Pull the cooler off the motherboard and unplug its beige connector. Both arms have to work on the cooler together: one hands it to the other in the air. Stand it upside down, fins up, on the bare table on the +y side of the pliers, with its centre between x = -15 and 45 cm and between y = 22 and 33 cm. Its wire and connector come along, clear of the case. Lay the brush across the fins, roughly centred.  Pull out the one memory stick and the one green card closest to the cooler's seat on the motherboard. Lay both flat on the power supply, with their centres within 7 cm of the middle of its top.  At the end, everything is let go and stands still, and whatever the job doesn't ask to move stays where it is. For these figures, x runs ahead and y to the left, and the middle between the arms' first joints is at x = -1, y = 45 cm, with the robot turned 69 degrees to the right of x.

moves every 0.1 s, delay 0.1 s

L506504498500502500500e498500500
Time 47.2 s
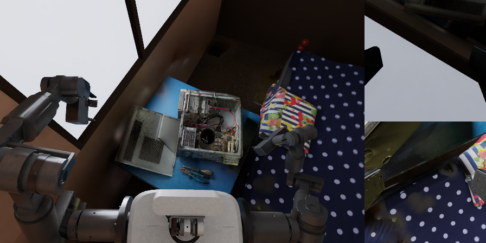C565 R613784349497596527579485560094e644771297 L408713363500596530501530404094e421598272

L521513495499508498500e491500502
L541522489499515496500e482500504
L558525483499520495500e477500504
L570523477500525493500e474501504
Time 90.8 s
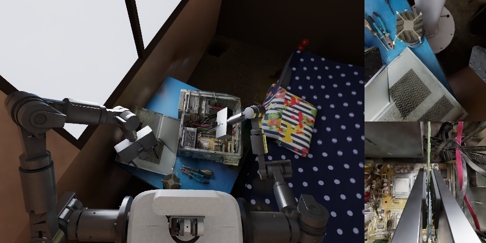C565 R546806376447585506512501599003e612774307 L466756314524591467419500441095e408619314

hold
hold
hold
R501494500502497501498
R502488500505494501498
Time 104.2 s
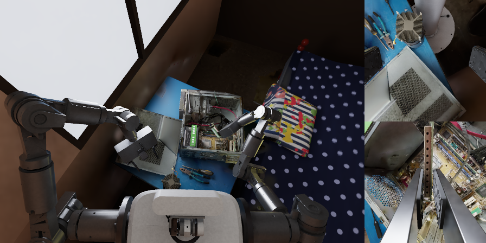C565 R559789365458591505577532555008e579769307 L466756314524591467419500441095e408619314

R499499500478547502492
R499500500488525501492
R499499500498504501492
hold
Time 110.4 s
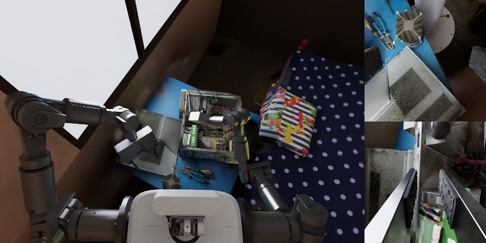C565 R520785389453578542586551500022e588774305 L466756314524591467419500441095e408619314

R505493555517502485500e499485519
R503495521507501494500e500494508
R500498504
hold
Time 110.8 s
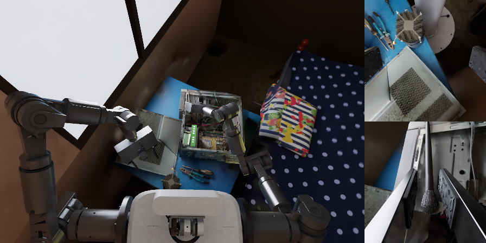C565 R522783408469574559594534506022e587768312 L466756314524591467419500441095e408619314

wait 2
R499505502
R497510505500499500500
R497511506
R497512506500499500500
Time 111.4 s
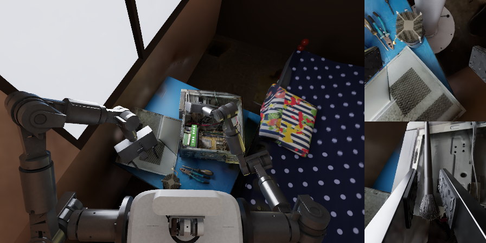C565 R521785410469574560594534506022e587769312 L466756314524591467419500441095e408619314

R496511506
R495511507
R496510507
R496509507
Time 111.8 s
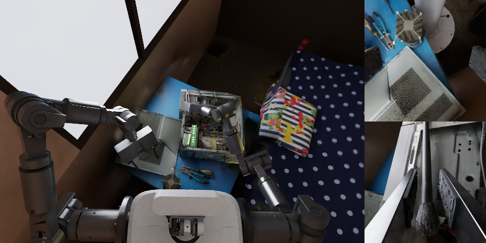C565 R520790413469574559594534507022e587769312 L466756314524591467419500441095e408619314

R497505505
R498502502
R499502501e505499503
R500501501500499500478e505499503
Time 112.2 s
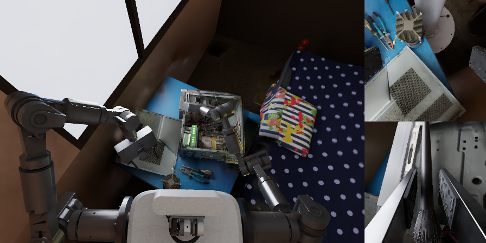C565 R518793414468574559594535507022e587769312 L466756314524591467419500441095e408619314

R501500501500499500478
R500500500500500500489
R500500500500500500489
R500500500500500500489
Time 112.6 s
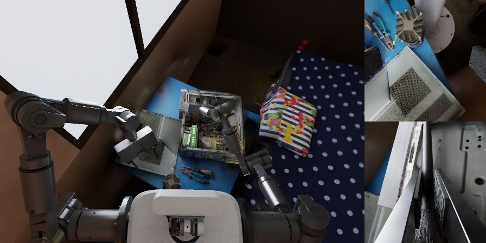C565 R518793414468574559594534508011e587768312 L466756314524591467419500441095e408619314

R500494499
R500489498
R500488498
R500488498
R500488497
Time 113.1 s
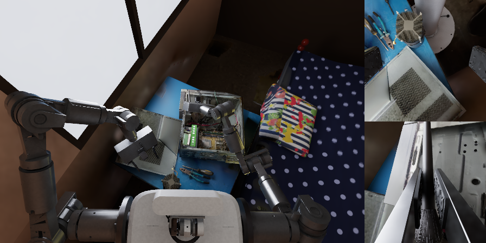C565 R518790414468575558594534508011e587768313 L466756314524591467419500441095e408619314

R500487497
R500488498
R500488498
R500493499
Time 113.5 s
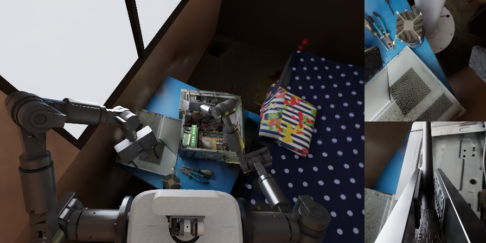C565 R518784412468575558594534508011e587766315 L466756314524591467419500441095e408619314

R500498500
hold
hold
R498500498500498500490e501500500
R492500490500493499490e503501500
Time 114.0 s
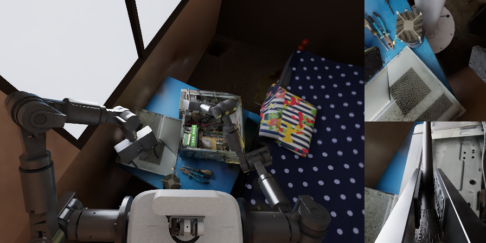C565 R518783412468574558594534508011e587766315 L466756314524591467419500441095e408619314

R485500480501487497490e505501500
R480500469501481496490e508502501
R476500459501475495490e510502501
R474501448502469494490e512502501
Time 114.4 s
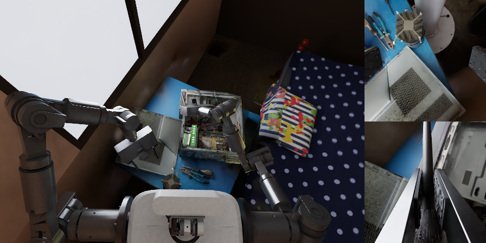C565 R510782402458576550590530531011e589766315 L466756314524591467419500441095e408619314

R475502438503466494490e514503500
R477503430504463495490e515503500
R482504424505460495490e516503500
R489505417504458495490e516502500
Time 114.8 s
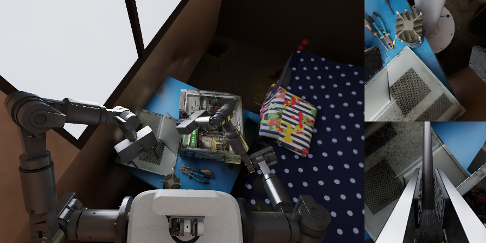C565 R499783374443577528563519575011e595767315 L466756314524591467419500441095e408619314

R497505416504458497490e515502500
R504505416504459498490e516503499
R511505420504461499490e515502499
R516503427503464500490e514502499
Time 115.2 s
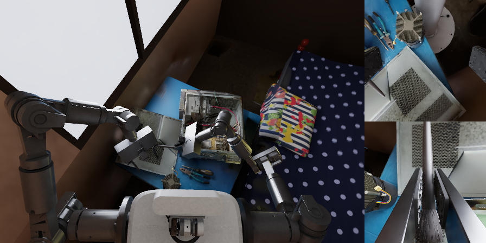C565 R498784338439579495506511599011e602768315 L466756314524591467419500441095e408619314

R518502438501469501490e512501499
R517501450501475502490e510501499
R515501463501482502490e508501499
R510501478500489501490e505501499
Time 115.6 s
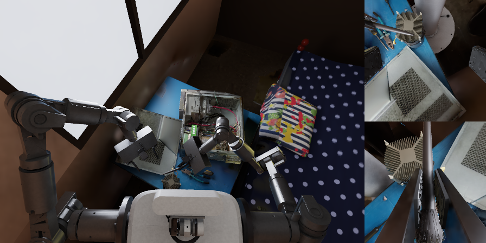C565 R503785314444579474466508594011e606769315 L466756314524591467419500441095e408619314

R504500492500496500490e501500500
hold
hold
hold
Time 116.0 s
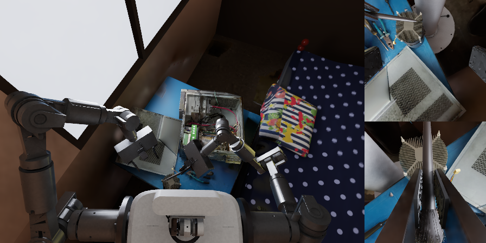C565 R506785309446578469457507590011e607769315 L466756314524591467419500441095e408619314

hold
R496503497
R492506494
R490506492
R490506492
R491506493
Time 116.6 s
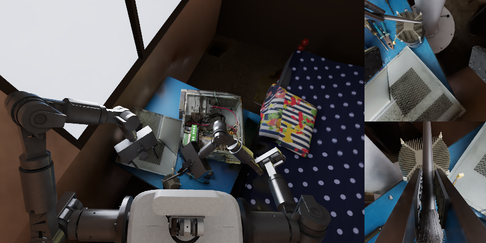C565 R503787307446579469457507590011e605770314 L466756314524591467419500441095e408619314

R491506493
R490506493e488507492
R490506492e488507491
R491505492
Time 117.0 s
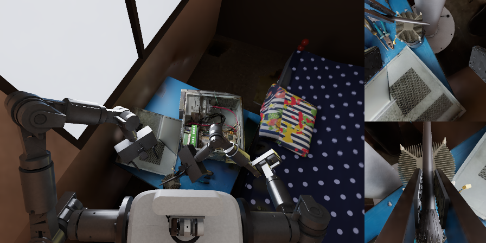C565 R499790304446579469457506590011e602772311 L466756314524591467419500441095e408619314

R491506493
R491507493
R491507493
R493509495
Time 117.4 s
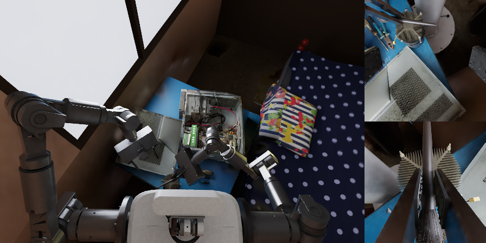C565 R495792301446579469457506590011e599774309 L466756314524591467419500441095e408619314

R494511496
R497508498
R499504499
hold
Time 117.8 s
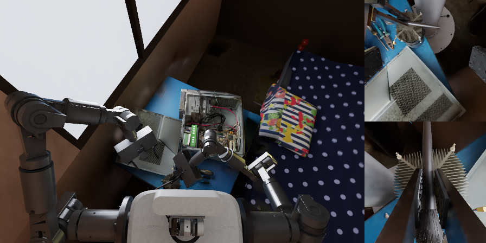C565 R493796299446579469457507590011e598775307 L466756314524591467419500441095e408619314

hold
R500500500500499500517
R500500500500499500517
R500500500500500500508
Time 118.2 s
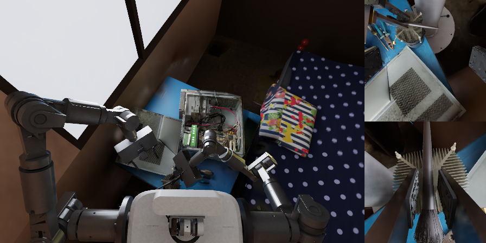C565 R493796299447579469457507590023e598775307 L466756314524591467419500441095e408619314

hold
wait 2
R502495502
R505491504
R506489504
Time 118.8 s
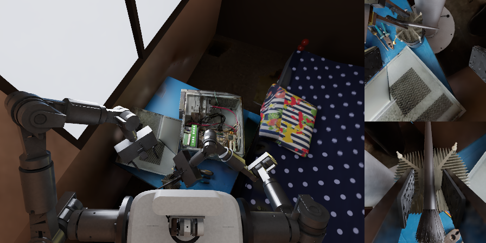C565 R493796299447578468457507590028e598775307 L466756314524591467419500441095e408619314

R507488504
R507489504500500500505
R506489504500500500505
R506488505500500500510
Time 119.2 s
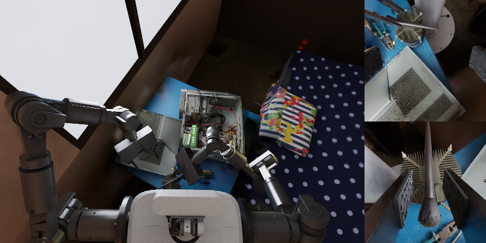C565 R496791301447578468457507590030e599773309 L466756314524591467419500441095e408619314

R506488505500500500509
R506488504500500500511
R506488504500500500509
R506489504500500500511
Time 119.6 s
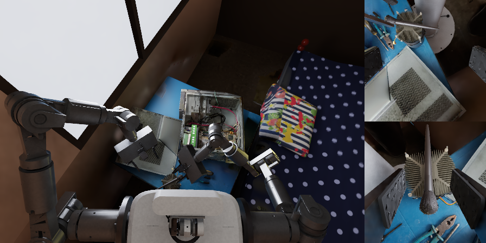C565 R498786302447578468457507590046e599771312 L466756314524591467419500441095e408619314

R506489504500500500508
R506488504500500500510e496498501
R506488504500500500508e494499500
R503493502
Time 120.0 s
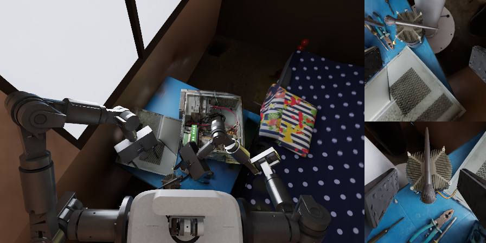C565 R502780305447578468457507590063e599769314 L466756314524591467419500441095e408619314

R501498501
hold
hold
hold
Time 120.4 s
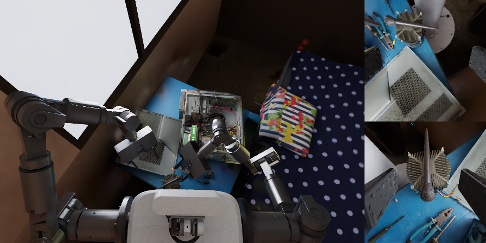C565 R502779305447578468457507590064e599769314 L466756314524591467419500441095e408619314

hold
hold
hold
hold
